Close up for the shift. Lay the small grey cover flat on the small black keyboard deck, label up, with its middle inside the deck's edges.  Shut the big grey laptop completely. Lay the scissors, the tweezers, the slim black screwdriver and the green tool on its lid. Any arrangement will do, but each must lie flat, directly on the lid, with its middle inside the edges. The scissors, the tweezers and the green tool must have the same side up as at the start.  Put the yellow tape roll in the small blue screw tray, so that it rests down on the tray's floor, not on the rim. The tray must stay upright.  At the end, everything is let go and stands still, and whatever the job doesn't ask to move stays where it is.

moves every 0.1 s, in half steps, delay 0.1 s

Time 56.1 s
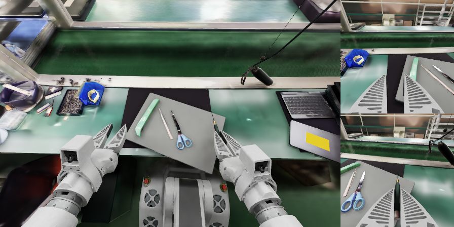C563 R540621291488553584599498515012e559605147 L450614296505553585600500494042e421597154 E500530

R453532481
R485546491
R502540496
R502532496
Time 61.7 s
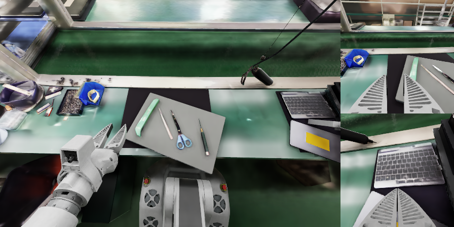C563 R648637310486585551599517499000e619557199 L450614296505553585600500494042e421597154 E500530

R492516468
R494516470
R496516472
R494514472
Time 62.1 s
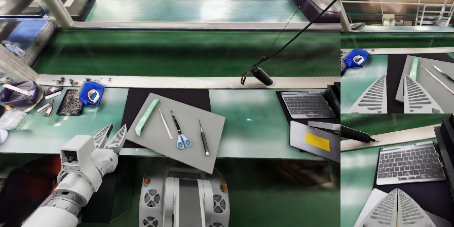C563 R646636308486584552599517500000e622559194 L450614296505553585600500494042e421597154 E500530

R494516470
R494518470
R496518474
R499518478
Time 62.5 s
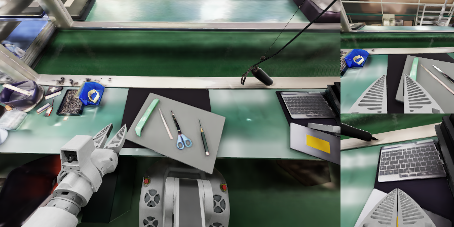C563 R645637306486584552599517500000e624561191 L450614296505553585600500494042e421597154 E500530

R499514482
R497512482
R499512482
R500500500500500500500
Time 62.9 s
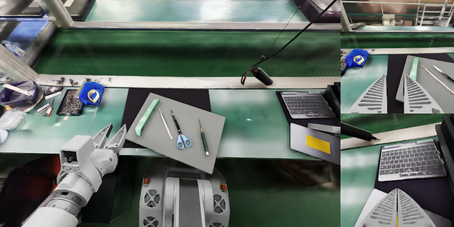C563 R645637305486584552599517500000e624561190 L450614296505553585600500494042e421597153 E500530

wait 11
R502476496502498496500
R502450494504494492500
R503422488509490483514
R505408484513488477506
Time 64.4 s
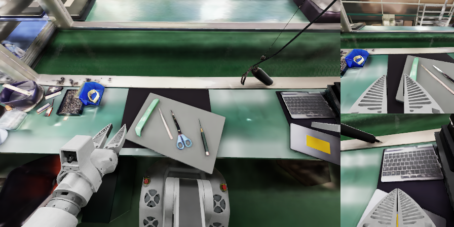C563 R645629305488583554599513503001e627559186 L450614296505553585600500494042e421597153 E500530

R510444463512484471505
R513478453512482467500
R517504443512482467506
R514516439512482467506
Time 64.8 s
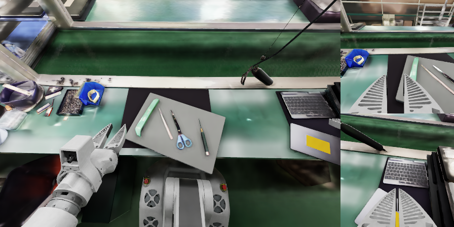C563 R647616301498578563599492514005e635556171 L450614296505553585600500494042e421597153 E500530

R514528435510482465507
R512536431508480465500e500512400
R509550423508478463506e483564393
R506560409510478463505e472580377
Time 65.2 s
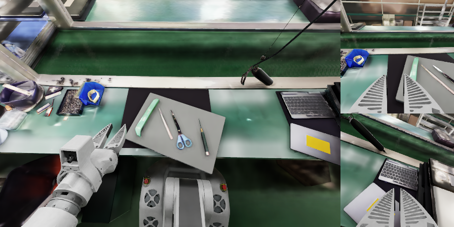C563 R650612295506569572593469522013e638551152 L450614296505553585600500494042e421597153 E500530

R510562403510480465507e470570370
R503558412508482471505
R498538430510482473507
R500524442512482473505
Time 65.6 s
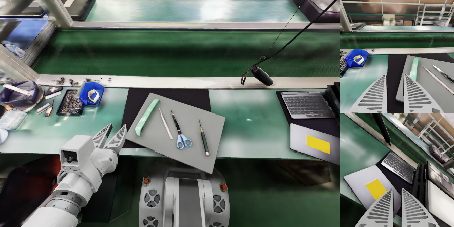C563 R653618281513559579578444529021e633562130 L450614296505553585600500494042e421597153 E500530

R505520444512482473507
R507514445514482471505
R507512447514482471507
R509512447514482471506
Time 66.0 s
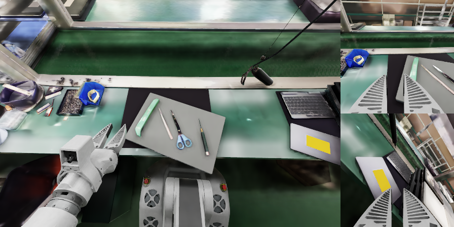C563 R655619271513548587560426531029e628563114 L450614296505553585600500494042e421597153 E500530

R509512447514482471507
R509514447514482473505
R509514451514484471507e478506469
R509514451514484471505e481510479
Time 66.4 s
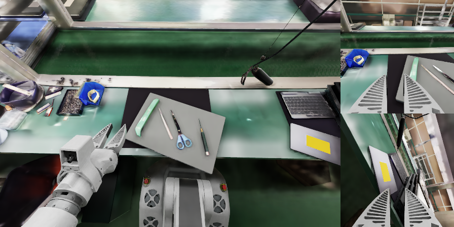C563 R657621262511535593538412528037e624562106 L450614296505553585600500494042e421597153 E500530

R508518461514482473505
R508526467514482471500
R505530488513486475500
R502534506511490481500
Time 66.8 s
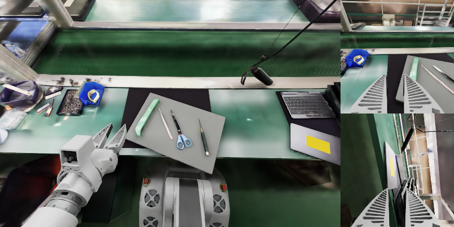C563 R658626253506524597515404523042e622565104 L450614296505553585600500494042e421597153 E500530

R501514514507494490500
R503494514
R498492508
R498496504
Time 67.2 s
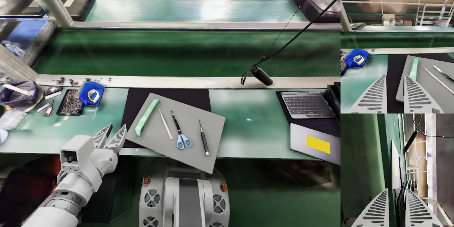C563 R659630254504520598509402520042e622568108 L450614296505553585600500494042e421597153 E500530

R496496504
R498498502
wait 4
R500508506506500498500
R499516510512498495500
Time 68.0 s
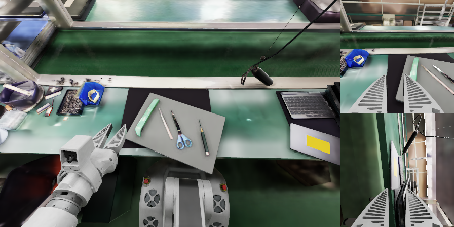C563 R658630254503519598508402519042e622569109 L450614296505553585600500494042e421597153 E500530

R503522524521500491500
R508526536529500488500
R514510557523500491500
R517494573518502495500
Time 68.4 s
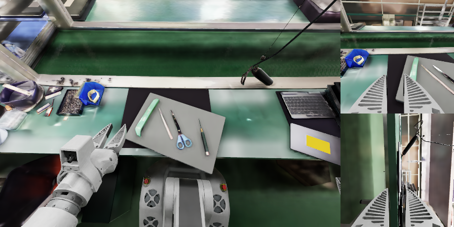C563 R657638257502506600501400506042e618580119 L450614296505553585600500494042e421597154 E500530

R510488560510502497500
R507488546
R505496524502502500460
R503500510500500500460
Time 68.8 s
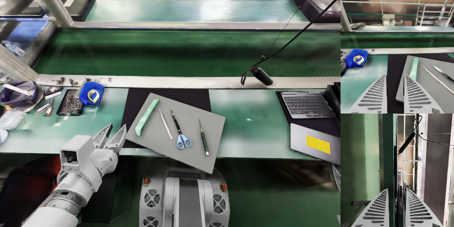C563 R658636267503500600500400500032e616586130 L450614296505553585600500494042e421597154 E500530

R500500502500500500478
R500500500500500500495
R500502500500500500495
R500502500500500500495
hold
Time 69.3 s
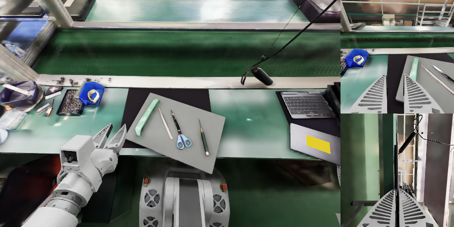C563 R659637268503500600499400500005e616587130 L450614296505553585600500494042e421597154 E500530

hold
R496482500500504500495
R490464501498508502495
R480448505496516502495
R471442512494522502495
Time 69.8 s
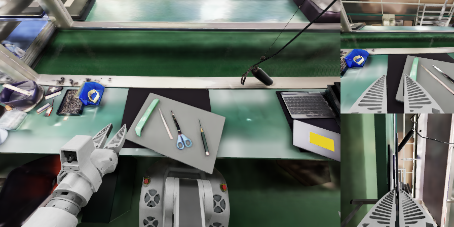C563 R658631270507500600500400500005e616585125 L450614296505553585600500494042e421597154 E500530

R470458534492528504495
R475480554492534504495
R482484569494536504495
R487474579498536502495
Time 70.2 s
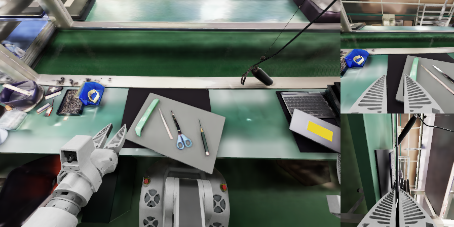C563 R652626278527508596502400508005e610587120 L450614296505553585600500494042e421597154 E500530

R491472583498538502495
R491470585498538504495
R493472585500536504495
R495480582500534502495
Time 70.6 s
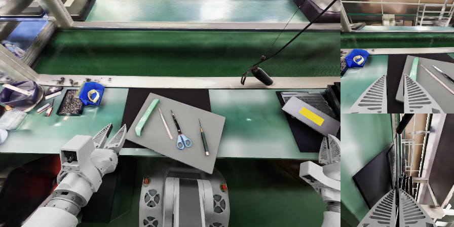C563 R648626292550513586506401512005e600598136 L450614296505553585600500494042e421597154 E500530

R502496560500520502495
R506506540502510502495
R505516520
R499518512
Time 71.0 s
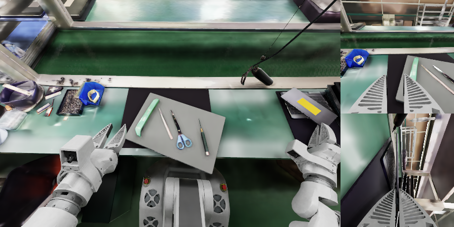C563 R648627303560514579508401512005e591602153 L450614296505553585600500494042e421597153 E500530

R498510508496500504514
R498508504491500509505
R502504504485500513522
R504500504481500515517
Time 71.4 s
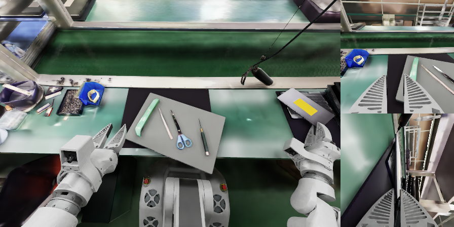C563 R647631304559521578513402517016e592602156 L450614296505553585600500494042e421597153 E500530

R506494506485500511521
R506492506488500507513
R504494504494500504506
R502496500
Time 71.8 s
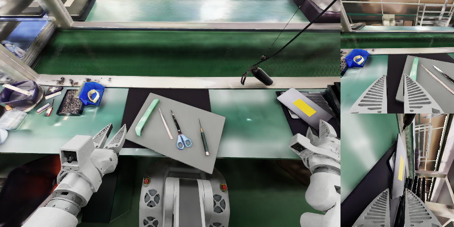C563 R648631305557534575520406527038e597599158 L450614296505553585600500494042e421597153 E500530

hold
hold
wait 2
R495500490
R489500481
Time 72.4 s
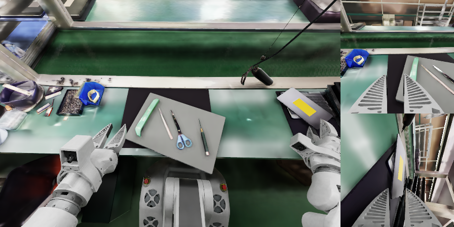C563 R647630305557534575521406527039e598599158 L450614296505553585600500494042e421597153 E500530

R478502469
R474502462
R467496448502490498500
R466488438502482498500
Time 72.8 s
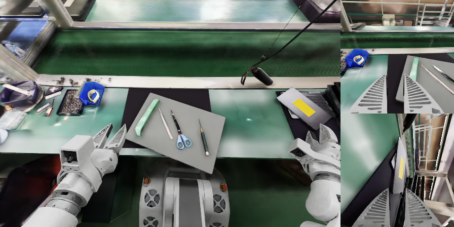C563 R643629299556534575521406527039e599599151 L450614296505553585600500494042e421597153 E500530

R472486438504472496500
R474484443506464496500
R472488442504460494500
R470492440504460494500
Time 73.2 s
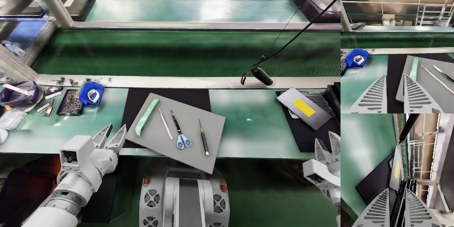C563 R640622288542527587513404524039e607593131 L450614296505553585600500494042e421597153 E500530

R473500448502468496500
R475506457500474498500
R484506475500486500500
R493514486
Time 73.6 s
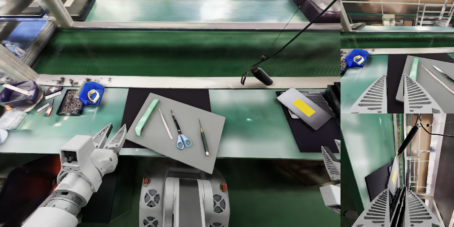C563 R637619280524523594506403523039e614583116 L450614296505553585600500494042e421597153 E500530

R498508496
R500504498
R500504498
R498504498
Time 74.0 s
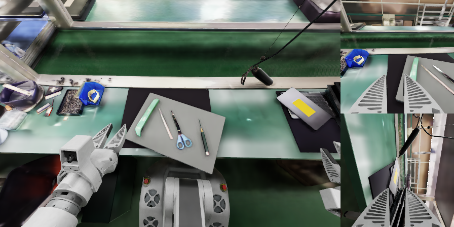C563 R636620279523524594506403523039e614582115 L450614296505553585600500494042e421597153 E500530

hold
hold
hold
hold
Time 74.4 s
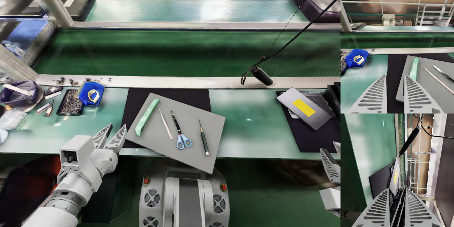C563 R636620279523524594506403523039e614582115 L450614296505553585600500494042e421597153 E500530

hold
hold
hold
hold
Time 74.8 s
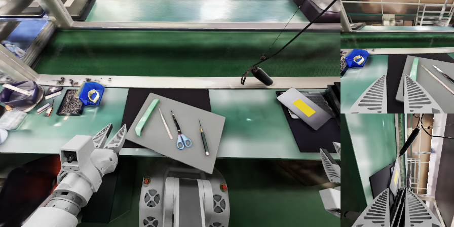C563 R636620279523524594506403523039e614582115 L450614296505553585600500494042e421597153 E500530

hold
hold
hold
hold
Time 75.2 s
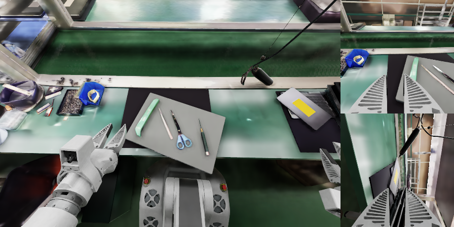C563 R636620279523524594506403523039e614582115 L450614296505553585600500494042e421597153 E500530

done
